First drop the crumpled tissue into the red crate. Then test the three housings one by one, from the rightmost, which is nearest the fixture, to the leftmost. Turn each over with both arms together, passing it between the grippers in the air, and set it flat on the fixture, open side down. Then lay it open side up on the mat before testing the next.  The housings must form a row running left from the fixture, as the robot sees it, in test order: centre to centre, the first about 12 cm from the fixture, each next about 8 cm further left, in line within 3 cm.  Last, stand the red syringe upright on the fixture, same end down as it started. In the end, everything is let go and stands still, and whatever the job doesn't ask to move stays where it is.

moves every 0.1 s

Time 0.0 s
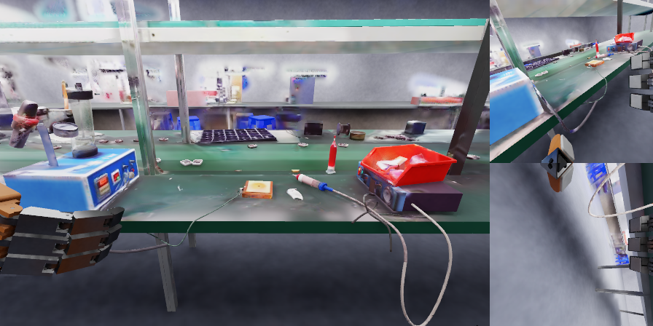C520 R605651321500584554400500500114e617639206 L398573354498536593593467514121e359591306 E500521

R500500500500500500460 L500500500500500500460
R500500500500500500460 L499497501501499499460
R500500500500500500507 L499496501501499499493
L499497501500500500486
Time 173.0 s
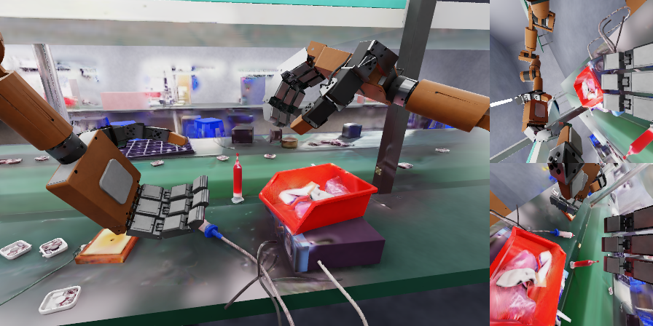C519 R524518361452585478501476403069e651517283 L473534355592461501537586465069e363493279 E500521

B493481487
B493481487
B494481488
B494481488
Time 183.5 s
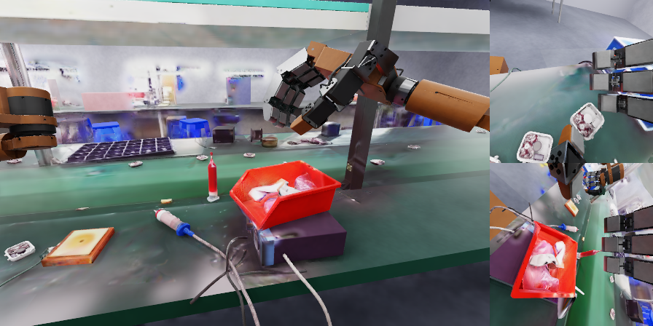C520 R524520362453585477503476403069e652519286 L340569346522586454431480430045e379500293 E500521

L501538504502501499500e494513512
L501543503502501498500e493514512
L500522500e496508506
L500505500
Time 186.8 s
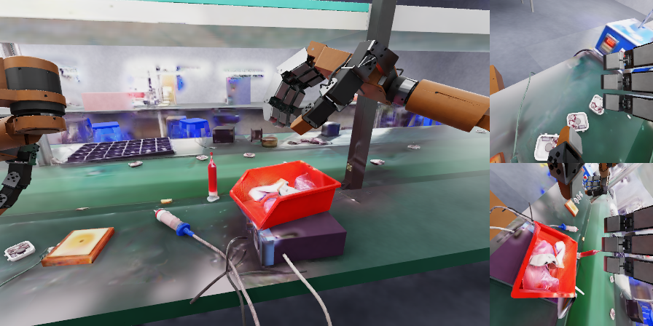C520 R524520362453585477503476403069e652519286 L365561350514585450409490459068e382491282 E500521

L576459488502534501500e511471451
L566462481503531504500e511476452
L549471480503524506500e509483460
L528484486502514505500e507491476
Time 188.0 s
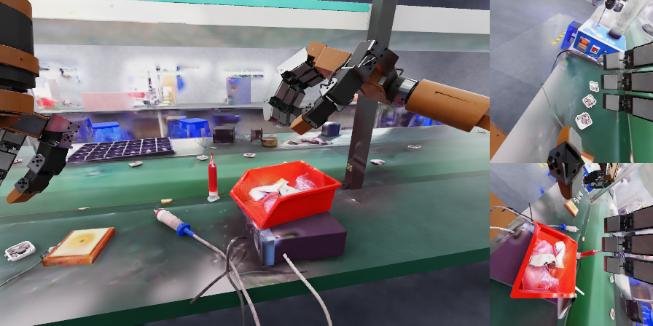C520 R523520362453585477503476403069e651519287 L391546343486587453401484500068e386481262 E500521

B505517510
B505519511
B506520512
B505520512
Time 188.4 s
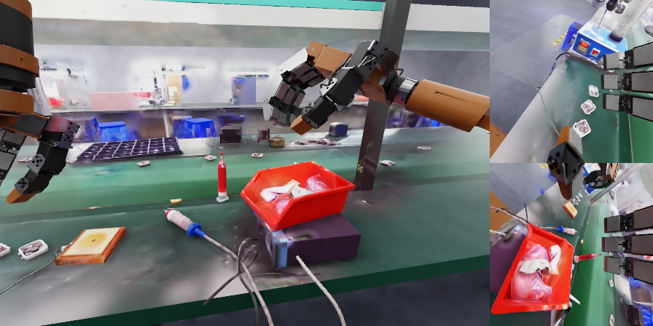C520 R525520360453585477504476403069e654519285 L393546340486587453401484499068e388481259 E500521

B505520512
B505520513
B506519513
B506519513
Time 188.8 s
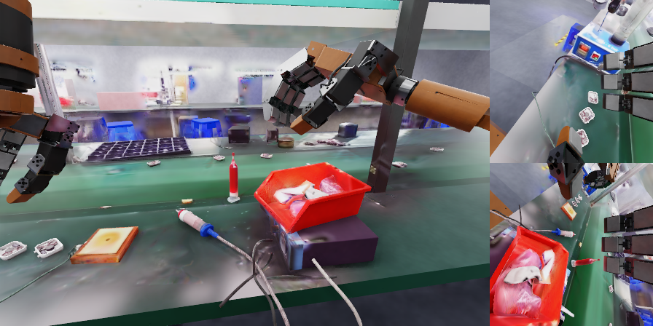C520 R524521362453585477504476403069e654520289 L392547341487587452401484498068e389482260 E500521

B506519513
B505520512
B505520512
B505520513
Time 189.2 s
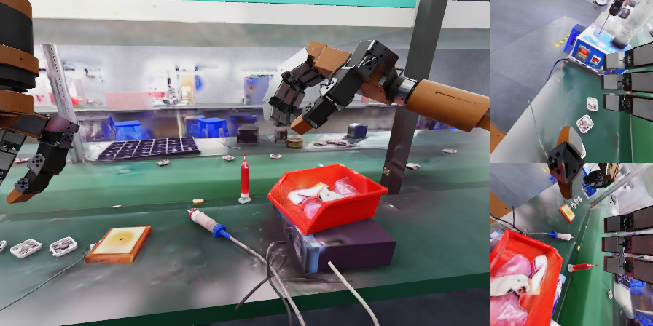C520 R524520361452585478502476403069e652519285 L392546343486587453401484501068e386481262 E500521

B506520513
B506519512
B506519513
B505519512
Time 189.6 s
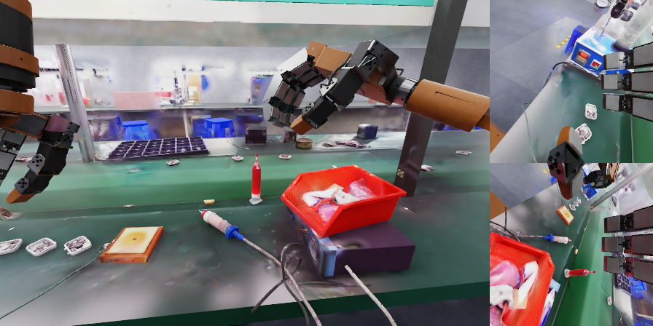C520 R522521360452585478502476403069e650519284 L390546342486587453401484501068e384481261 E500521

B505520513
B505520513
B506520513
B506520513
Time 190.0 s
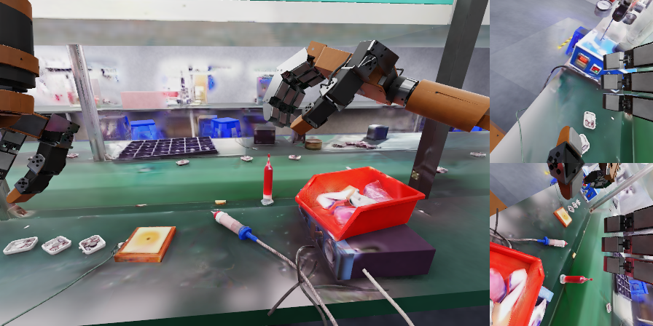C520 R521522365453585477503476403069e650520290 L389547345486587453401484499068e385482265 E500521

B506519512
B506519513
B505519512
B505519512
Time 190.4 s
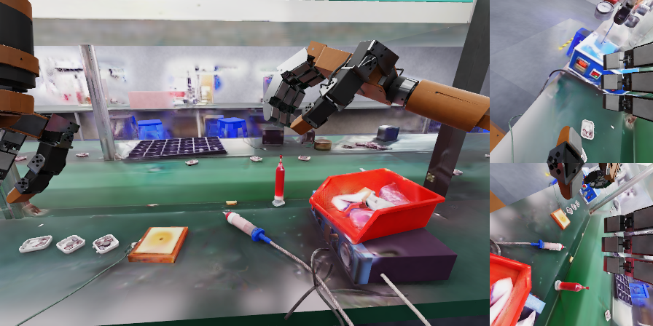C520 R522521361453585477503476403069e651519286 L390547341486587453401484499068e385482260 E500521

B505520513
B506520512
B506520513
B506520513
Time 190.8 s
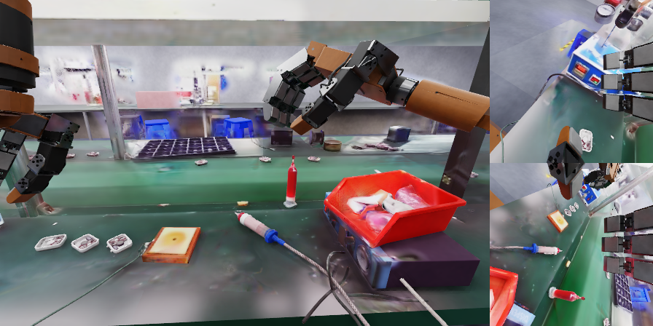C521 R523526358452585478502476403069e651525280 L391552340485587453401484501068e385487260 E500521

B506520513
B504515510
B503510506
B502505504
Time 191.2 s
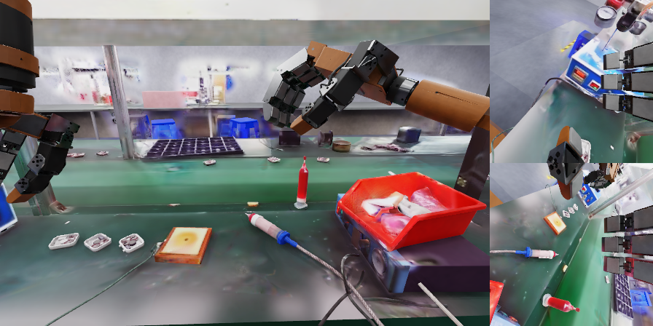C520 R522523364453585477504476403069e651522289 L390549344486587452401484499068e386484263 E500521

hold
hold
hold
R499502503500500499500e497498501
R496505512502499496500e491493504
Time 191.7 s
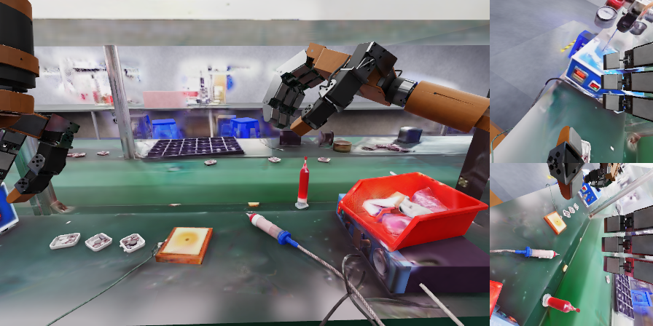C520 R522525365454586477503476403069e650521290 L390549344486587453401484499068e386484263 E500521

R493512521505497491500e482488508
R494521530507496485500e474484510
R498529536507496479500e467481510
R506536541507498474500e462479509
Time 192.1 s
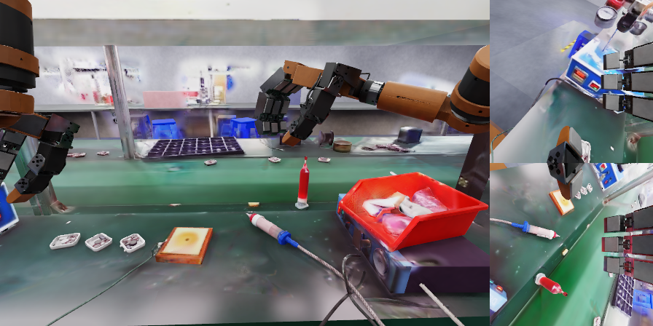C520 R521534379477596483504483401069e638515293 L390549344486587452401484499068e386484263 E500521

R518539543506500470500e459479507
R529535543504503468500e458480505
R535525537502505470500e460483503
R540517533503506473500e466487501
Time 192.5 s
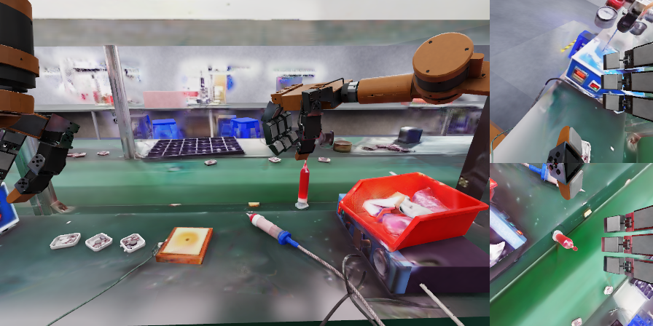C520 R534547396520597488493489401069e622507295 L390549344486587452401484499068e386484263 E500521

R534507524502506480500e473491500
R521502513501505488500e483495499
R508500505500502495500e493498500
R502500501
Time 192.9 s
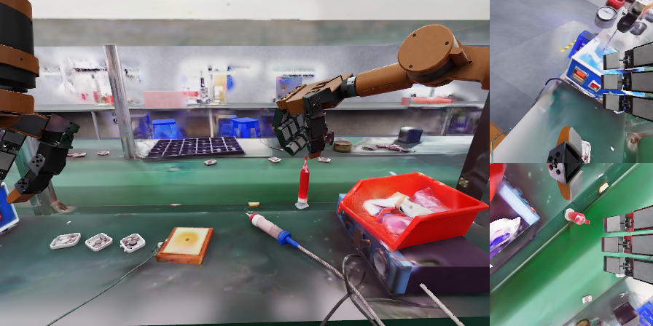C520 R542548401534593488486492401069e616505295 L390549344486587452401484499068e386484263 E500521

hold
hold
hold
R500523507e503507507
R500565516e508521519
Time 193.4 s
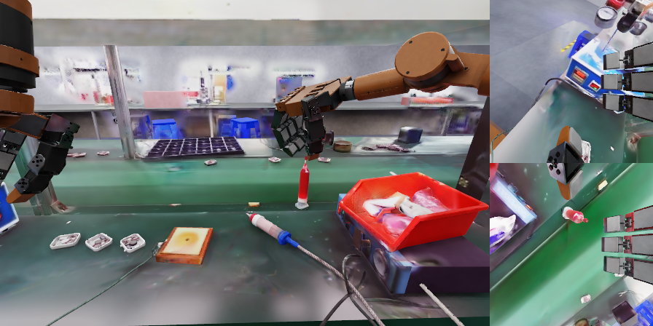C520 R541549403534594490486494401069e616505296 L390549344486587452401484499068e386484263 E500521

R501574514e509524521
R501540506e505513511
R500509501
hold
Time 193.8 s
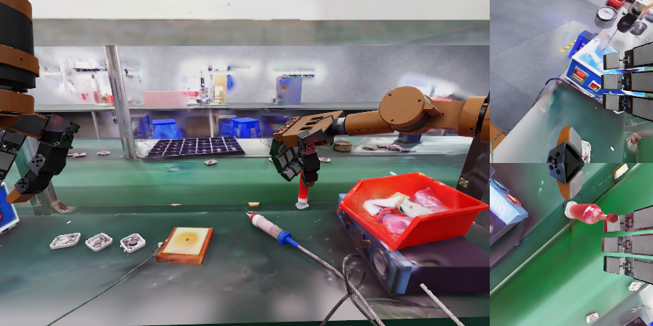C520 R541570406534593488486492401069e618512302 L390549344486587452401484499068e386484263 E500521

hold
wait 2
R501500503500500500483
R501500506500500500483
R501501504500500500489
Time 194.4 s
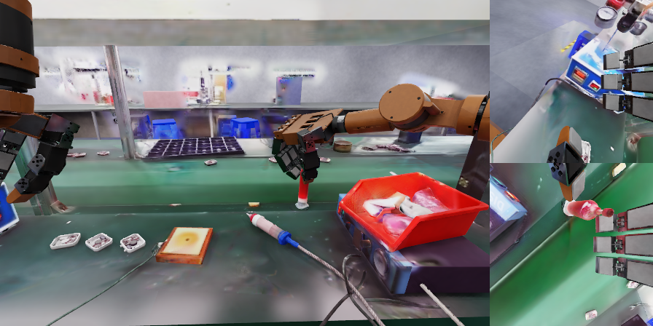C520 R541569408534593488486493401044e618512302 L390549344486587452401484499068e386484263 E500521

R500501501500500500486
hold
hold
hold
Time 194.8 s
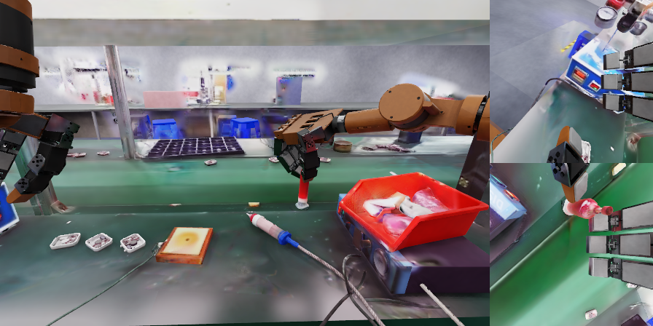C520 R542569408534593488486493401037e618513303 L390549344486587452401484499068e386484263 E500521

hold
hold
R500501500500500500489
R500501500500500500489
hold
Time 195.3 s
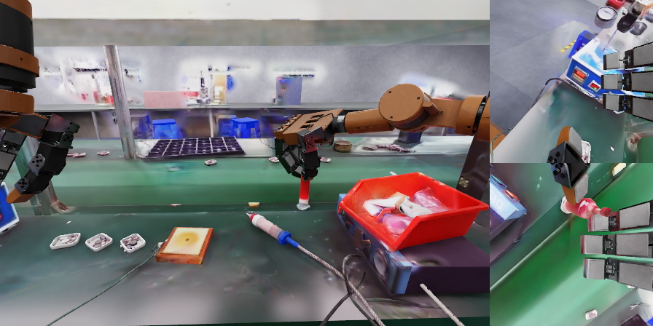C520 R542569408534593488486493401026e618513303 L390549344486587452401484499068e386484263 E500521

hold
hold
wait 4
R500494500
R500488500
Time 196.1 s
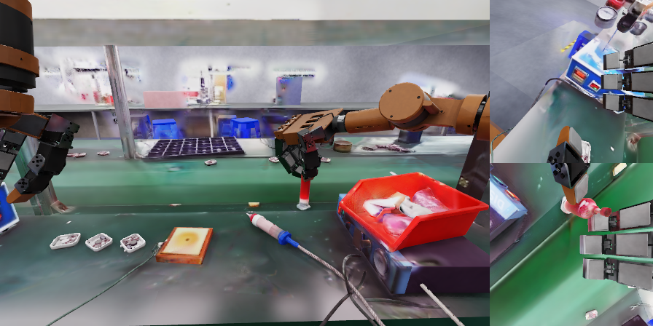C520 R542569408534593488486492401025e617513302 L390549344486587452401484499068e386484263 E500521

R500490500
R500489500
R500487500
R499489499
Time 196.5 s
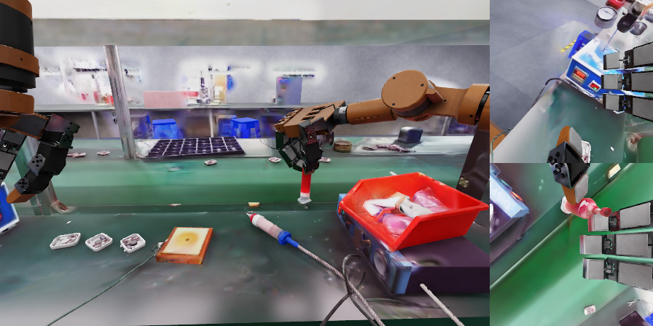C520 R542564408534593488486492401025e617512302 L390549344486587452401484499068e386484263 E500521

R499489500
R500488500
R500490499
R500495500
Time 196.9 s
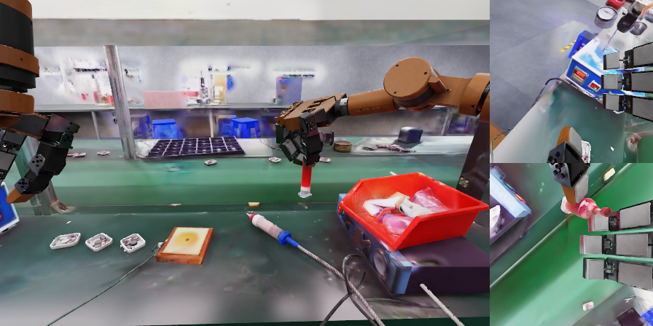C520 R542559408534593488486492401025e616511301 L390549344486587452401484499068e386484263 E500521

hold
hold
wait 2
R487498496501499500500e495498499
R456491485502495501500e480493497
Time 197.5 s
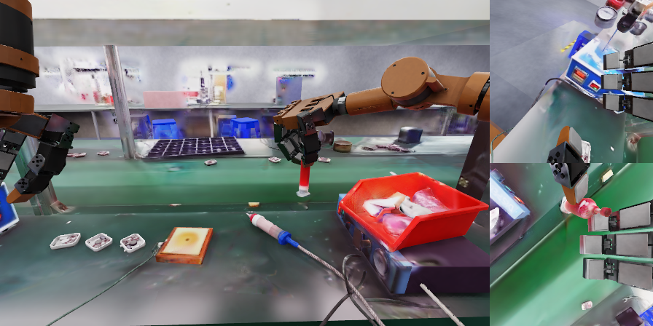C520 R538558407534593489487493401025e612510301 L391549344486587452401484499068e386484263 E500521

R419484468503490501500e461488494
R391485450502486502500e446485490
R381492436502484501500e438487485
R385502427501485500500e438490481
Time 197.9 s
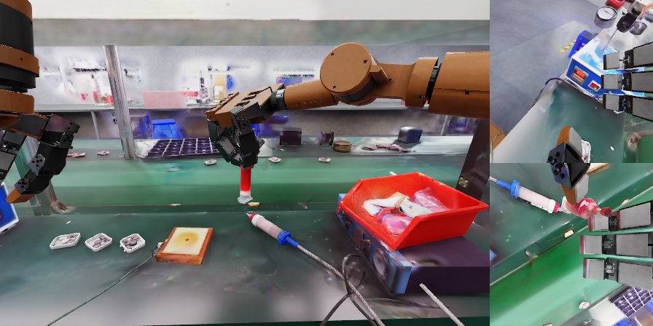C520 R492553384533594499508496400025e592504296 L391549344486587452401484499068e386484263 E500521

R401511429500487499500e443495479
R426516440500489499500e455499481
R456514461500493499500e472500487
R484505485e489501495
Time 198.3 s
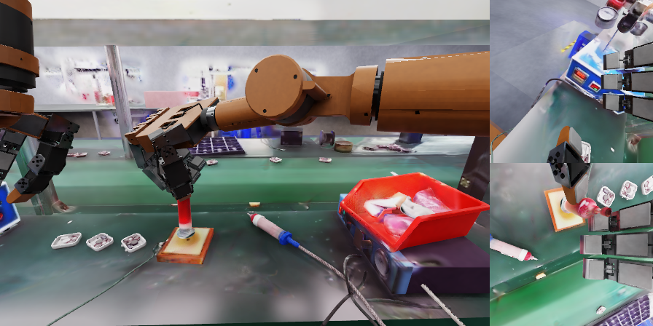C520 R465558361534594502521495402025e575503289 L391549344486587452401484499068e386484263 E500521

R497501498
hold
hold
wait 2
R501507501e499501500
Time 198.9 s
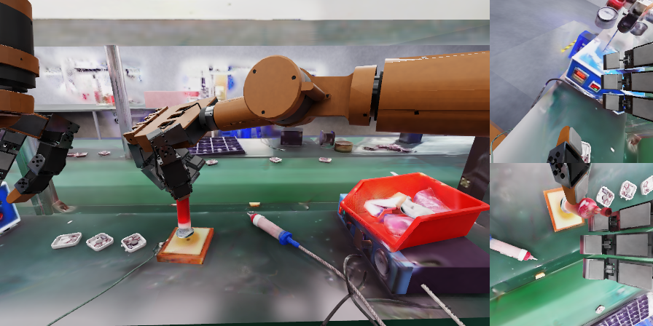C520 R465558362534594504521496402025e575503289 L391549344486587452401484499068e386484263 E500521

R501519502502500499500e498502501
R500522502502500499500e498503502
R500512501e499502501
R500503499
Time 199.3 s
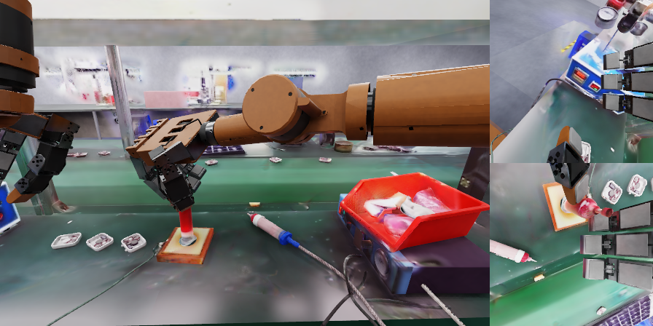C520 R466564363535593506521498402025e574504290 L391549344486587452401484499068e386484263 E500521

hold
hold
hold
hold
R500500500500500500540
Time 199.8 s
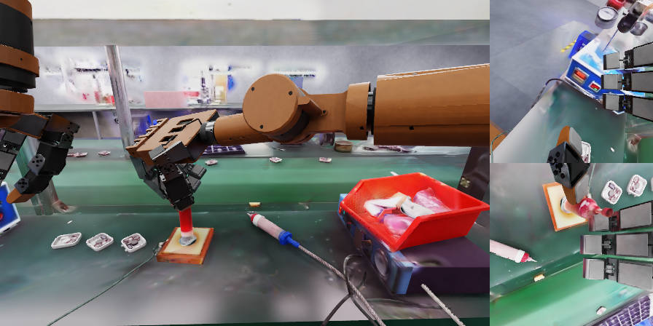C520 R466564362535593506521498402025e574504289 L391549344486587452401484499068e386484263 E500521

R500500500500500500540
R500501500500500500515
hold
hold
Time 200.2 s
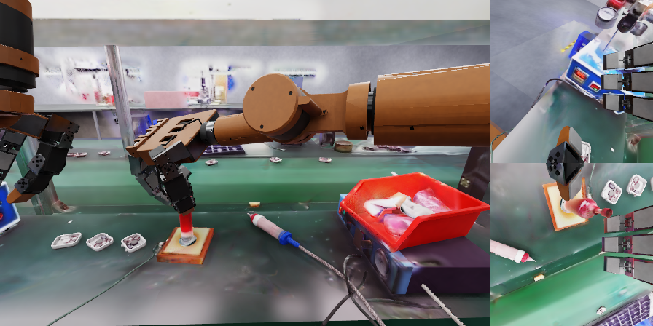C520 R466564363535593506521498402069e574504289 L391549344486587452401484499068e386484263 E500521

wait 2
R501497498
R503493495
R503489495
R502487497
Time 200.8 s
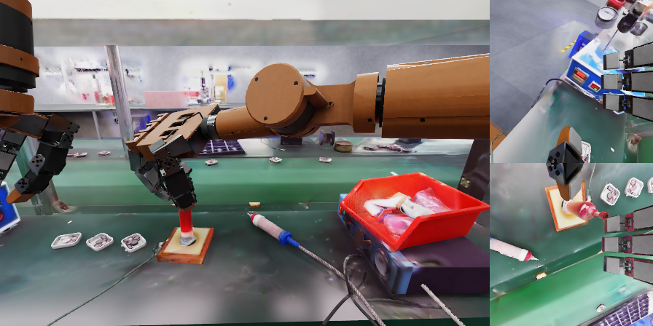C520 R467561361535593506521498402069e575502287 L391549344486587452401484499068e386484263 E500521

R502486498
R502488498
R501488498
R500488498
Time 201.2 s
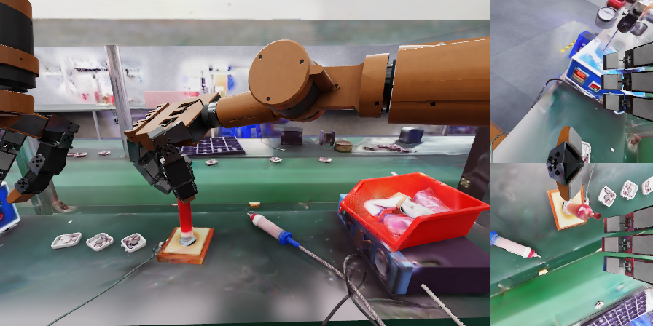C520 R467555360535593506521498402069e575500285 L391549344486587452401484499068e386484263 E500521

R501487499
R501486499
R501487499
R500487499
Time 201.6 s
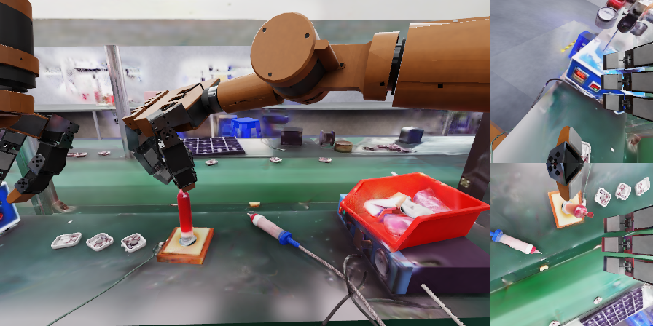C520 R468549360535593506521498402069e575499284 L391549344486587452401484499068e386484263 E500521

R500487500
R500486500
R500487500
R500487500
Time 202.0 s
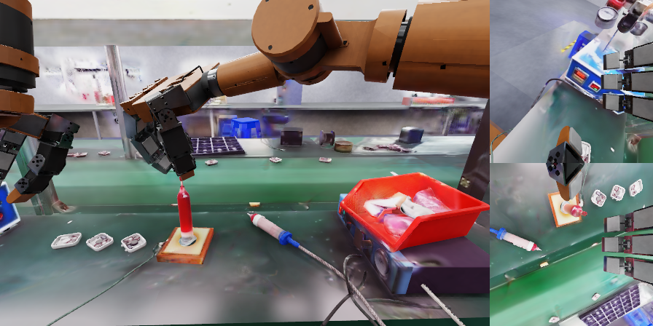C520 R468543360535594505521498402069e575499283 L391549344486587452401484499068e386484263 E500521

R500493500
R500493500e502502504
R500488500e502502504
R500487501
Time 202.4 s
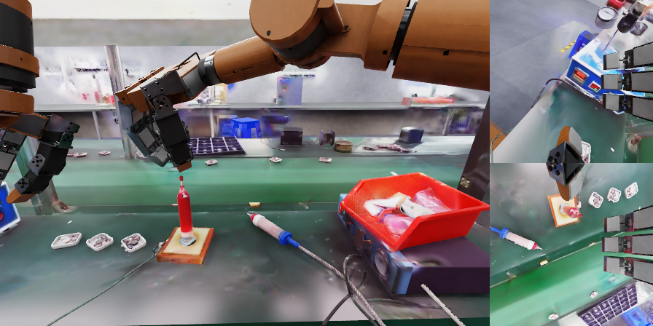C520 R467538360535593506521498402069e574499283 L391549344486587452401484499068e386484263 E500521

R500487500
R500487500
R500493500
hold
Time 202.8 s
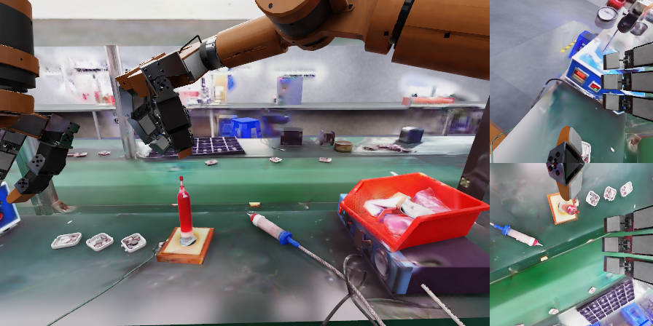C520 R468533360534594506521499402069e574499283 L391549344486587452401484499068e386484263 E500521

hold
hold
hold
hold
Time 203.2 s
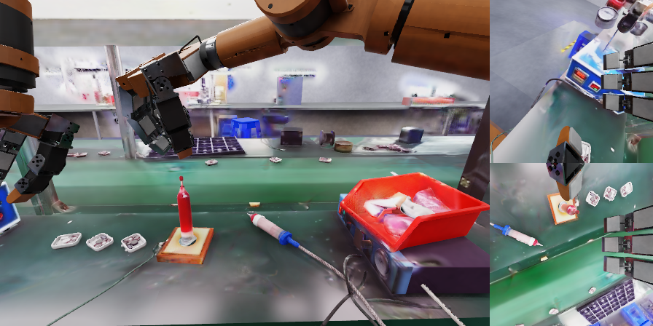C520 R468533360535594506521499402069e574499283 L391549344486587452401484499068e386484263 E500521

hold
hold
hold
hold
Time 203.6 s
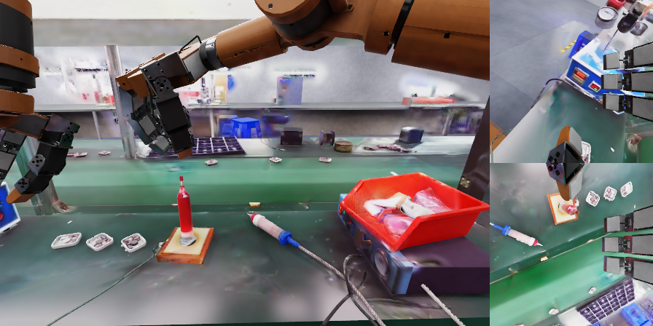C520 R468533360535594506521499402069e574499283 L391549344486587452401484499068e386484263 E500521

hold
hold
hold
hold
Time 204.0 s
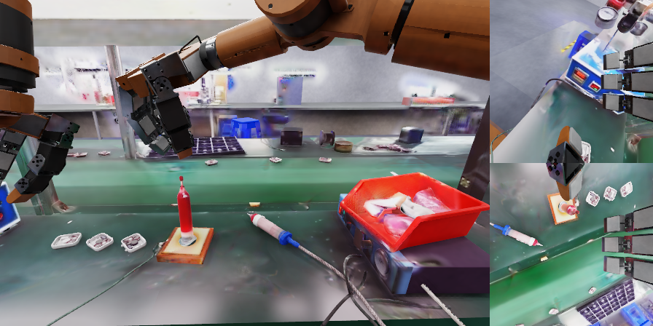C520 R468533360535594506521499402069e574499283 L391549344486587452401484499068e386484263 E500521

done
